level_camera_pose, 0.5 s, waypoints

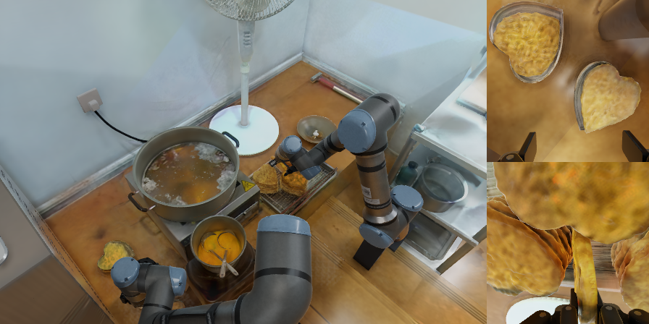R 169 1278 1049, -8 88 46, -79 22 -57, 18. L -316 1196 345, 0 100 -1, 99 0 -12, 87. Camera 1390, 0 78 63, 100 0 0
R542819512492588546421522443018 L421799336500600499599500488087

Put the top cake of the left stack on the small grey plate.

R538819510489589544421520442018
